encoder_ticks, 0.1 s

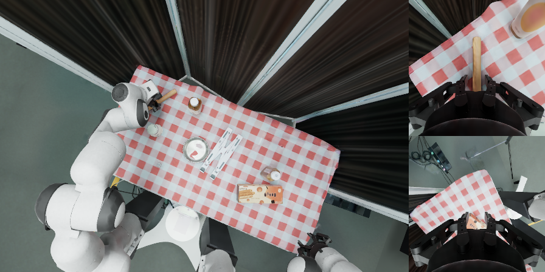R joints -13 -22 -24 -149 -11 129 47, 328 -493 244, 0 0 -100, -86 50 0, 42. L joints 6 37 5 -108 -25 152 21, 655 358 47, 17 -12 -98, -58 -82 0, 45. Camera 531 37 1143, 4 2 -100, 37 -93 0
1904,1802,1776,353,1924,3512,2585,42,2114,2468,2104,819,1763,3772,2288,45

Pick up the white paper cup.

1904,1802,1776,353,1924,3512,2585,42,2085,2381,2135,773,1808,3719,2253,47
